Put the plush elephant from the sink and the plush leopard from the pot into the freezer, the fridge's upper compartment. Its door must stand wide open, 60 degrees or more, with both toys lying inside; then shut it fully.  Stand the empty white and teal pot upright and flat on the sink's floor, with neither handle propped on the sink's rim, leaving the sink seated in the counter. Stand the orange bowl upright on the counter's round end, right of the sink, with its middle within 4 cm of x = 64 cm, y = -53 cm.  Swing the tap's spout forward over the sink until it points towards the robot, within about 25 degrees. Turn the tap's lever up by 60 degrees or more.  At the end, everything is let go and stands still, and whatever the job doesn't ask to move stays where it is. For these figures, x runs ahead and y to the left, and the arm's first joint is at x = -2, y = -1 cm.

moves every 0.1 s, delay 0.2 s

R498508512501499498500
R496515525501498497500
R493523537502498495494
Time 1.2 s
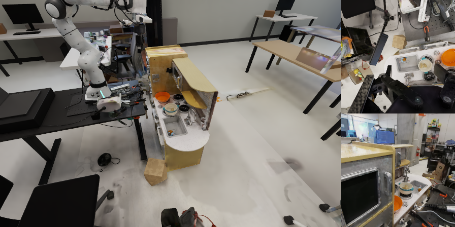C542 R442591501491597478494522597088e328529528

R490527544503498493494
R489523538503498493500
R487523537503498493500
R487523538503498492500
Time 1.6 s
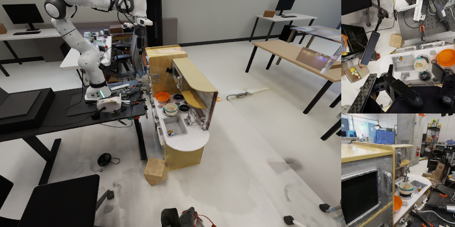C542 R441598511493598479491521597082e325529528

R487525542504498492500
R488521535503499493500
R488522535503499493492
R488523537504499493492
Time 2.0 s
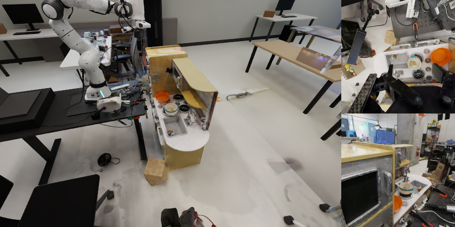C542 R439604521499598481489519598082e319531528

R488525541505498492494
R489521534504499493500
R488521534504498493496
R488522536504498493500
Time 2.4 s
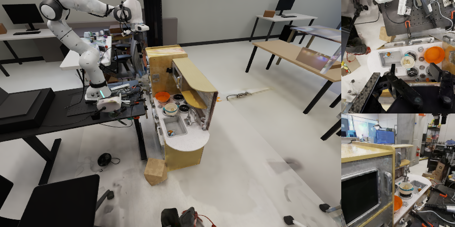C542 R437610532503599484487517598073e315532527

R488524541505498493500
R489520534504499494500
R488520534504498494496
R489521536505498493500
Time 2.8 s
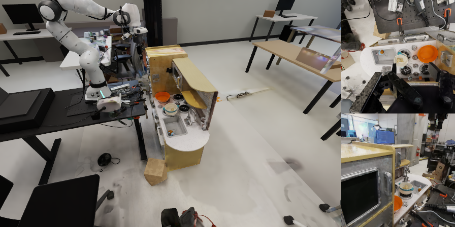C542 R435617542508599487485514598069e312533527

R488523540505498493500
R489519533504499494500
R488520533504498494495
R489520535505498494495
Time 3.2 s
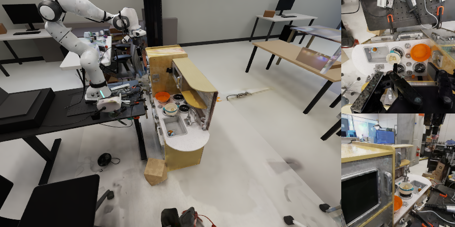C542 R433623553513599490482512598065e311533526

R488523539506498493500
R489519532505499494500
R489520533505498495500
R489520535505498495500
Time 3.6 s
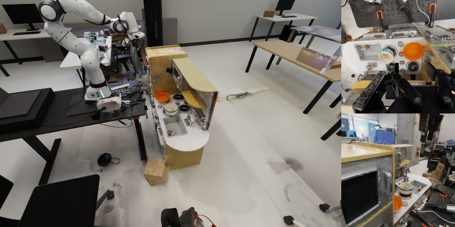C542 R430630564518598495479509597060e311533525

R489523539506498494500
R491520533505499495500
R491522533505498496492
R491522535505498496492
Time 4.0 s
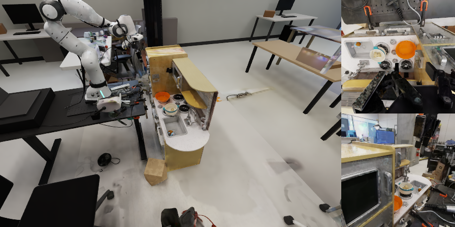C542 R428635573522598499477507597060e311533525

R491525540506498496494
R492521533505499496500
R494525533505499497500
R496527534504499497500
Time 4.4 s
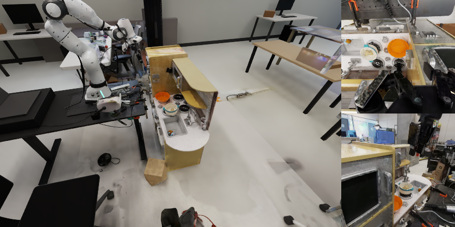C542 R426641584526596504473504596052e315532527

R498531537504499497500
R498527531504499498500
R504531527503500499500
R511534523
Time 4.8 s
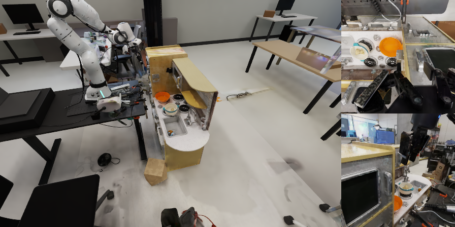C542 R424648593528596507471501596052e322530531

R515536522501500498500
R515529518
R517526516
R518522514
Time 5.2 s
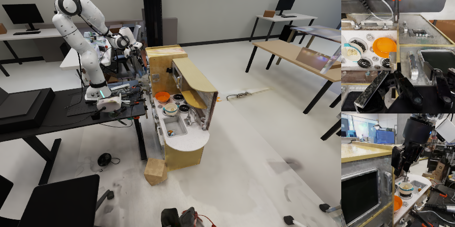C542 R426657599530595508471501596052e332529537

R518519512
R516517511
R513512509
R512509508
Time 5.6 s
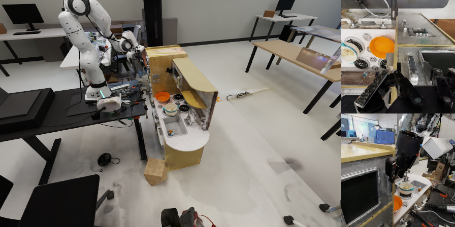C542 R430664601530595508470501596052e342529542

R511507507
R510506506
R509507506
R509507505
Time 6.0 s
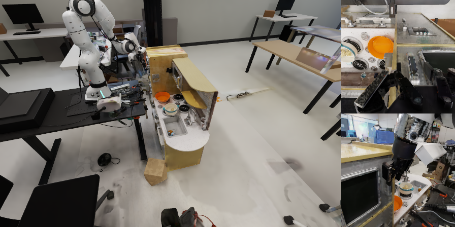C542 R432666602529595508471501596052e349530543

R509507505
R508504505
R506502505
R505500504
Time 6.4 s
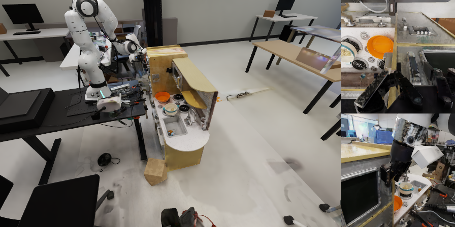C542 R433669603529595508471501596052e353530543

R503499503
R503498503
R503498502
R503498502
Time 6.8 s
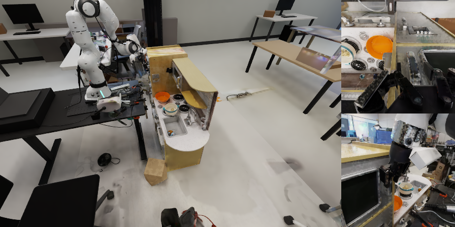C542 R434669604529595509471500596052e355530543

R502499501
hold
hold
hold
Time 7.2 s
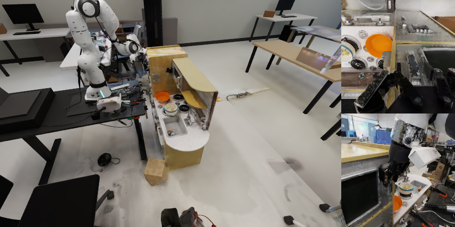C542 R435669604530595509471500596052e355530543

hold
R500500500500500500460
R500500500500500500460
R500500500500500500460
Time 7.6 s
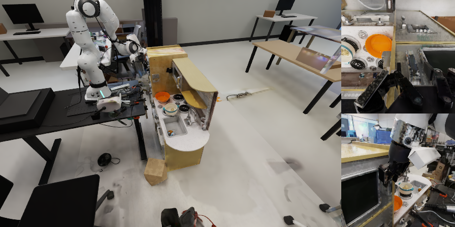C542 R435669604530595509471500596048e355531543

R500500500500500500461
R500500500500500500471
R500500498499501500478
R500500498499501500478
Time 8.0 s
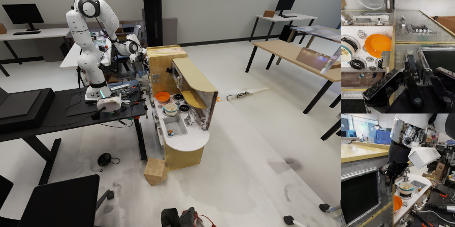C542 R435669604530595510471499596022e355531543

R500500498499501500478
R500500498
R500500498
R500500498
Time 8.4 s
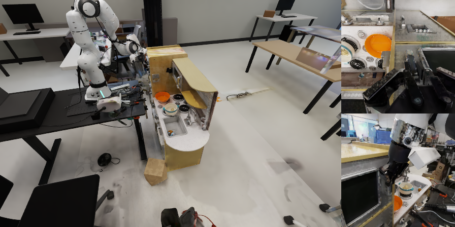C542 R435669604530595509471500596022e355530543

R500500498
R491500498499505501490
R481500498499509501490
R470500498500514501490
R460500499500518500490
R453500501500520500490
R449500503500520500490
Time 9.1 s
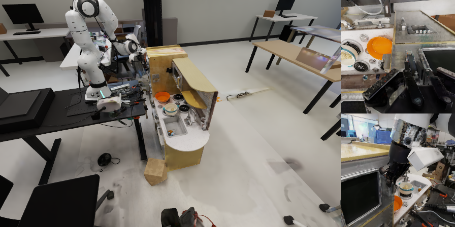C542 R431669604530595506481500598022e351530543

R449500506500519500490
R451500508501517500490
R458500509501513500490
R465500508501509500490
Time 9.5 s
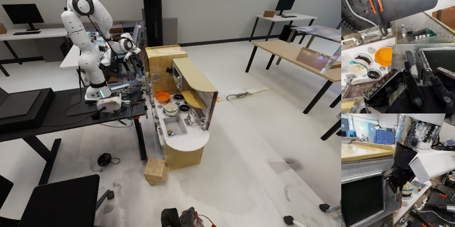C542 R419669605531595499503501600022e342529545

R473500507501506501490
R479500506501503501490
R484500505501501501517
R487500504500499500517
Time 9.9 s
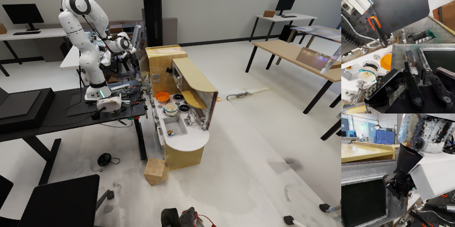C542 R412669606531595496513500599022e337529545

R488500503500499500517
R490500502500499500510
R493500500
R494500499
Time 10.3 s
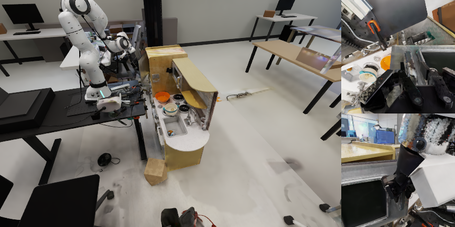C542 R411669608531595496513500599039e336529545

R494500498
R496499498
R498498498
R500498498
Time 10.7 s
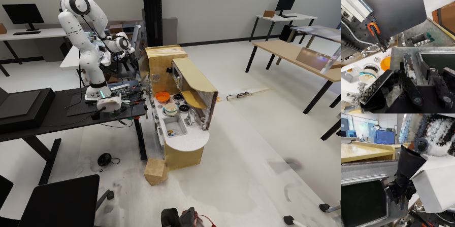C542 R409669608530595496514500599040e336529545

R501498498
R497491500500497503500
R492484502501496505500
R486468504501492509500
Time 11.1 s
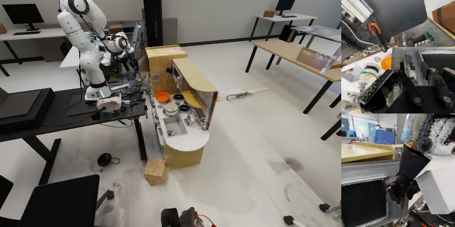C542 R409668607530595496513500599040e333529543

R483454504500489510500
R488442502500484510489
R495434502500480509489
R503433500499478509483
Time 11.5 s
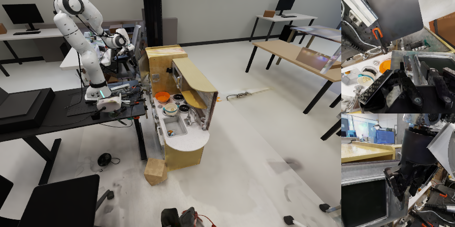C542 R404659608520598499504500600037e326530536

R508436499499477509491
R521450500498477509486
R532463501497477509493
R544481502497480508488
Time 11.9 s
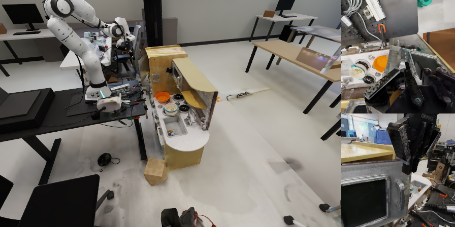C542 R404638608513599503480500598017e320531527

R552495504496482507494
R552504505496485506495
R554512504494486506500
R557516502494487505495
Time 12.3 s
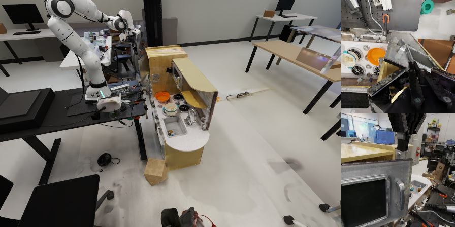C542 R415631610507600506459498591006e326529528

R549527499493489505495
R541537497494491505500
R530541496494494504500
R524540497495496503500
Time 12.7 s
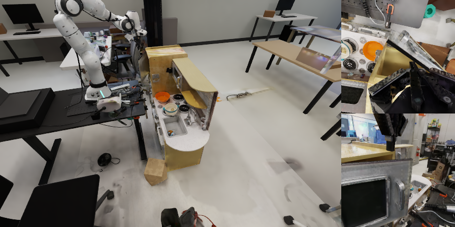C542 R423635611502600504449497586000e336528533

R513529501496498501500
R503519505497499501499
R491512512497500501499
R480508519497500501499
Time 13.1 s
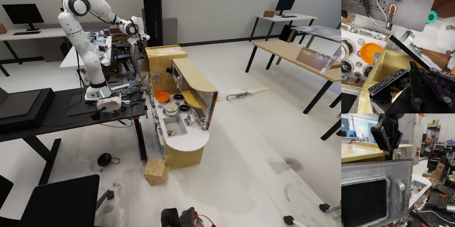C542 R424643611498600502446497584000e342528537

R483508515497501501499
R479508518497503504499
R476508520496504506499
R484507515497505505499
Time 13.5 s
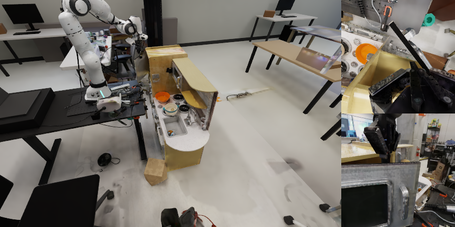C542 R417643617498600501443498582000e341528538

R484506522496506506499
R484506528496507507499
R490507524496507506499
R491508530496508507499
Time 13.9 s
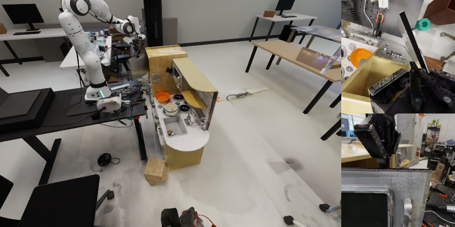C542 R407643624493600500445496583000e342529540

R493509531495509507499
R497509527495508507499
R499509527495508506499
R501509526496509506499
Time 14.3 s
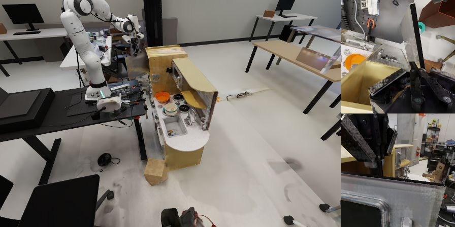C542 R403643630488599498448495585000e344529542

R502509525496509506499
R504509519496508505499
R505509517496507504499
R506509515496507504499
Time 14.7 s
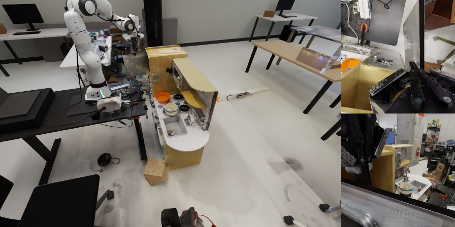C542 R400643636484599497451495587000e348530546

R506509514496507503499
R507509514496507503499
R508509511496507503499
R507510511497506502499
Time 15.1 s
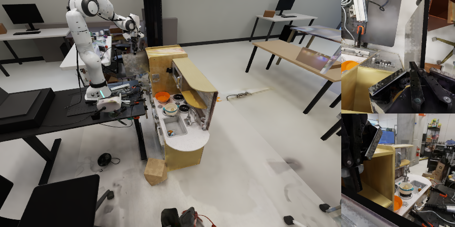C542 R399643639482598497454495589000e350531548

R507510511497506502499
R506510510497505502499
R507509508497505502499
R508509506497505502499
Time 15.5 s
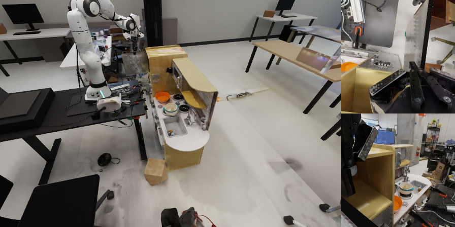C542 R398643642481598497455495589000e351531550

R509509504497505502499
R509510503497504501499
R509510503497504501499
R509510503497504501499
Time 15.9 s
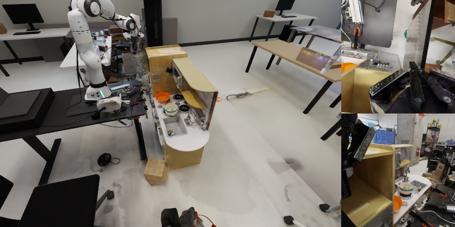C542 R398643642481598497455494589000e352531550

R509509502497504501499
R509507501498502501499
R508504499
R507501497
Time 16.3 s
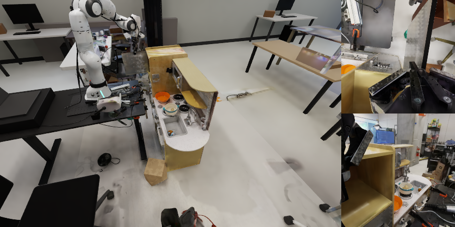C542 R398645644479598496459495591000e354532552

R504499496
R501498496
R500498496
R499498497
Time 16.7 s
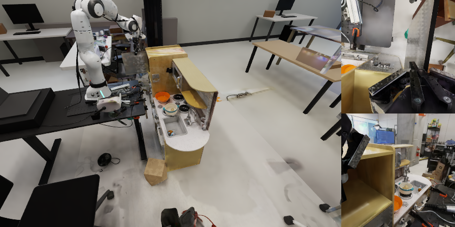C542 R400646644479598495459496591000e355533553

R499498497
R499498497
R499498497
R499499498
R499500498
R498501498
